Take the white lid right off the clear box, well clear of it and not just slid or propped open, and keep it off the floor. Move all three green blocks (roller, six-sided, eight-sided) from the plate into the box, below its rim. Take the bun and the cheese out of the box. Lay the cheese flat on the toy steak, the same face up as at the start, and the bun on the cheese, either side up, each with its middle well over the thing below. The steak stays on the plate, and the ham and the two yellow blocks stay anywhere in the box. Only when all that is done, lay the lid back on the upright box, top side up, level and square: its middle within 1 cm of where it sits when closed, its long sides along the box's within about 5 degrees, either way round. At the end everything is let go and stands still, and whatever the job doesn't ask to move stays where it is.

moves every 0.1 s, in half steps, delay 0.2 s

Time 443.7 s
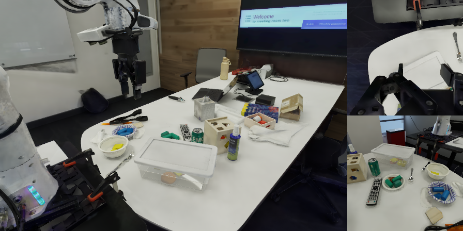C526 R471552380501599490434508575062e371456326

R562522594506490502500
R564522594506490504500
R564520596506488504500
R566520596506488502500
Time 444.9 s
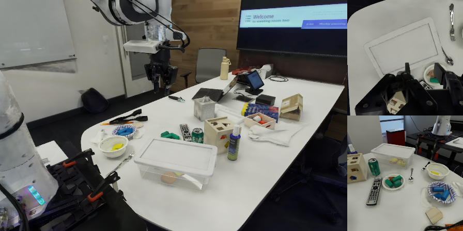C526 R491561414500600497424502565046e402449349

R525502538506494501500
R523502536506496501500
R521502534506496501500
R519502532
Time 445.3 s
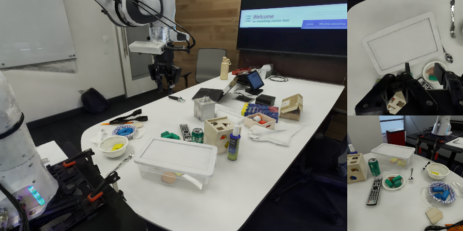C526 R494562418500600498423502563046e405450353

R519502534
R518502530
R516500525
R512498521
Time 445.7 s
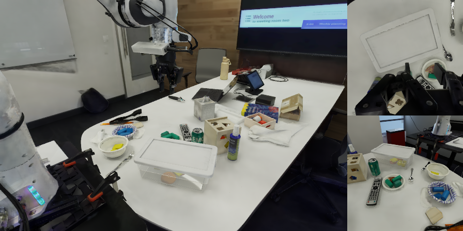C526 R495563421500600498422501563046e407450354

R511498517
R509496517
R509496517
R509498513
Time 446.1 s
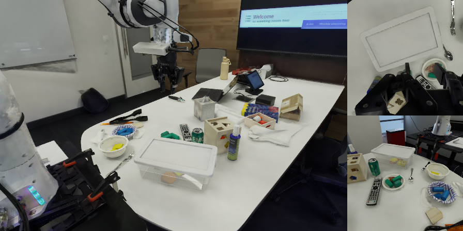C526 R496563422500600498422501562046e408451355

R507500509
R504502502
hold
hold
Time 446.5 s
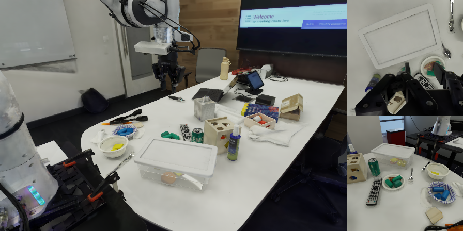C526 R497563424500600500421500562046e409451356

hold
hold
hold
hold
hold
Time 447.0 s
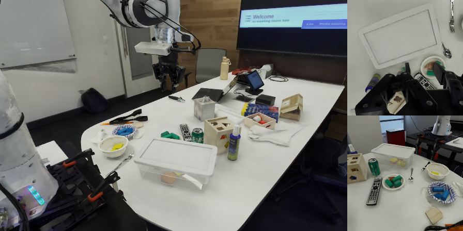C526 R497563424500600500422500562046e409451356

hold
R499510492500508500489
R500524482500516500489
R499544468500530500492
R496564457500542500500
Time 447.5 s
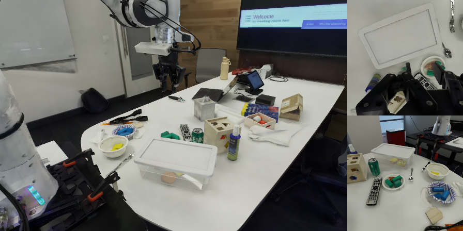C526 R497563423500600500422500563039e409451356

R494578451500550500500
R492582447498554500500
R493582445498556500500
R493580445498558500500
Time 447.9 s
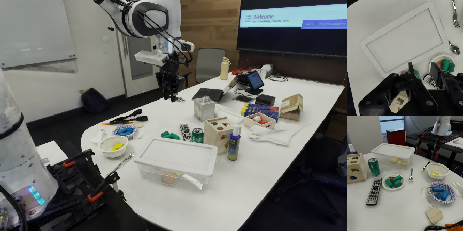C526 R498571418500600500435500576035e410451357

R495580445500558500500
R495580445500556500500
R495580445500556500500
R493580445498556500500
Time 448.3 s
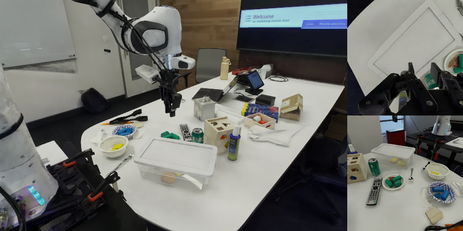C526 R498583411500600500458500591035e413452358

R492578449498558500500
R492576451498558500500
R494572455500556500500
R493570459500556500500
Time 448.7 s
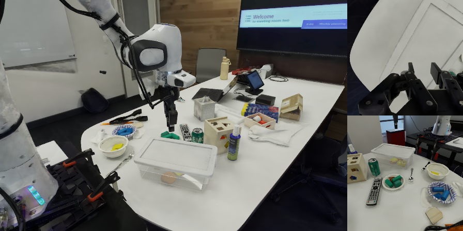C526 R498594403500600500484500599035e418453360

R493578461498556500500
R493586461498554500500
R495570469498540500500
R496574478498530500500
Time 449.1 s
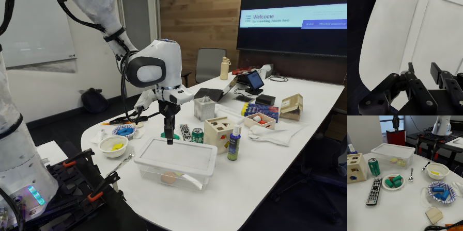C526 R497604398500600501511499599035e423456363

R497572486498522500500
R497570492498518500500
R496564496498514502500
R498556500498510502500
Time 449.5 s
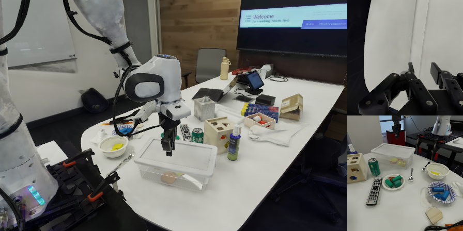C526 R497615394500600501525499597035e430460368

R502546502498508500500
R504536502
R502530502
R502526504
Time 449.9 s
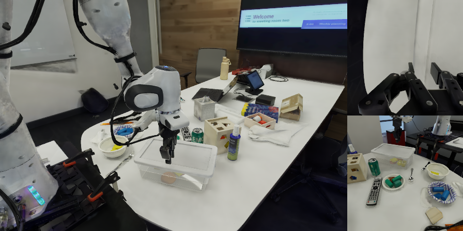C526 R496622394500600500529500596035e435464372

R502524504
R502524502
R502524502
R502518500
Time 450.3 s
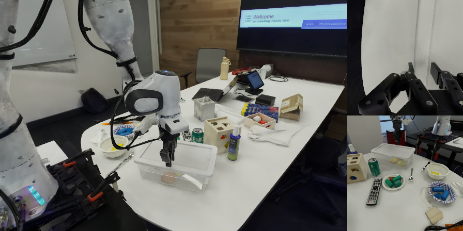C526 R496626394500600500530500595035e437466373

R502512502
R502508502
R500504502
R500504502
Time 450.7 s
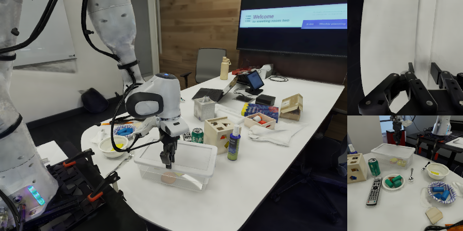C526 R497628394500600500530500595035e439467374

hold
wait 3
R502504502
R502506504
R502508504
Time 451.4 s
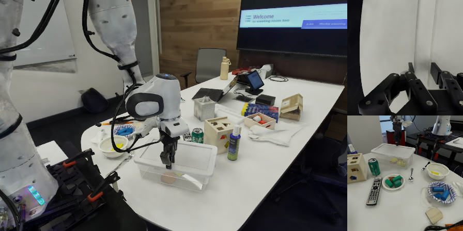C526 R497628394500600500531500595035e440468374

R500508504
R500508502
R500508500
R502508500
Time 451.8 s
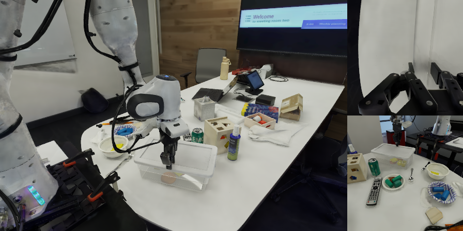C526 R497629395500600500531500595035e440469375

R502510500
R502510500
R500510498
R500508498
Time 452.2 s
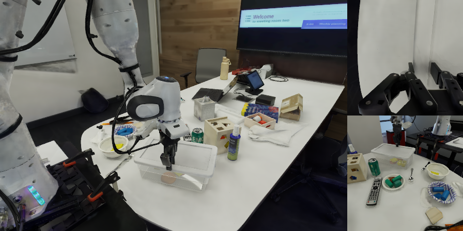C526 R497631395500600500531500595035e441469376

R500500500
hold
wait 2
R500500500500500500465
R500500500500500500465
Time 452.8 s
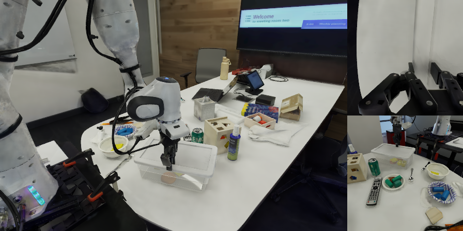C526 R497631395501600500531500595035e441470376

R498500498500500500468
R498502498500500500476
R498502498500500500477
R498502498500500500477
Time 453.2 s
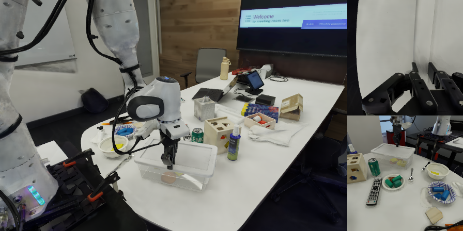C526 R497631395501600500531500595024e441470376

R498502498500500500478
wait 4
R498498498
R498494498
R498492498
R496490498
R496488498
R496488498
R496488498
R496488498
R496486498
R496486498
R496486498
R496486498
R496486498
R496486498
R498486500
R500490502
R500494502
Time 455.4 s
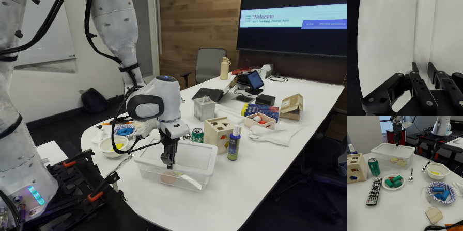C526 R497630395501600500531500595023e441469375

hold
R500500500
R502500500
R502498500
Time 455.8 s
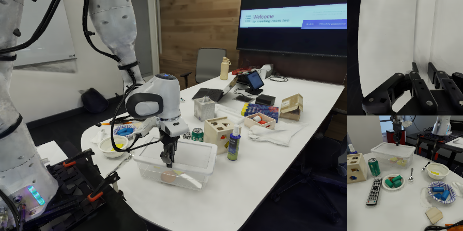C526 R497628395501600500531500595023e439468375

hold
hold
hold
hold
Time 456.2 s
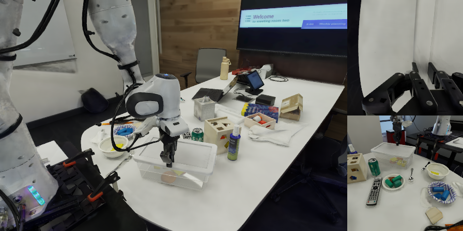C526 R497628395500600500531500595023e439468375

hold
R498504498
R498506498
R498506498
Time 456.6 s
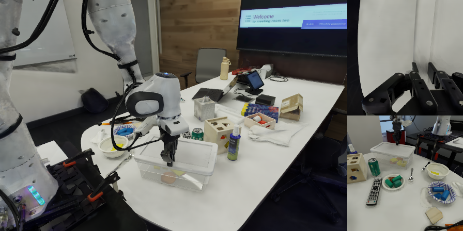C526 R497627395501600500532499595023e439467374

R498506498
R498506498
R500506498
R500504498
R502504498
R502504500
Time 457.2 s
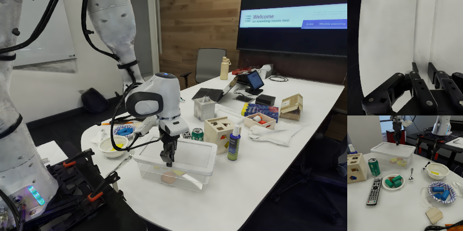C526 R497628395501600500531500595023e439467374

R502504500
R502504500
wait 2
R504500502
R504500502
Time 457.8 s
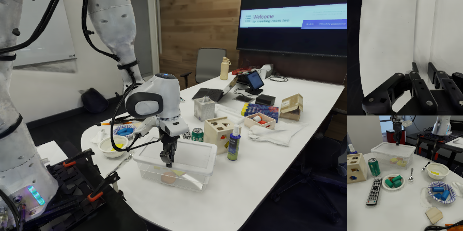C526 R496628395500600500531500595023e439468375

R504500502
R504500502
R504500502
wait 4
R500474500500504500490
R500448500500510500490
R498412500500524500490
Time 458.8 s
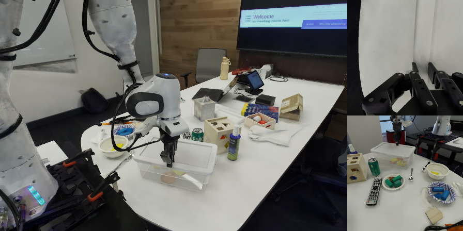C526 R497628395501600500531500595023e439467375

R494380501502538502490
R492362501502546502490
R490358501504550502490
R504380494504552504490
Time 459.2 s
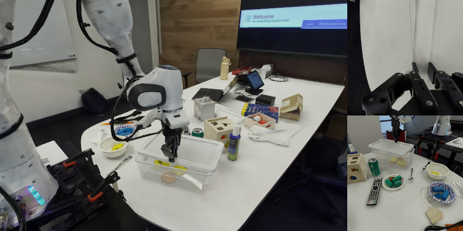C526 R500619395502600498543501590023e433464373

R519404490504552504490
R545438486504550504490
R567464486502546504490
R565484489502538504490
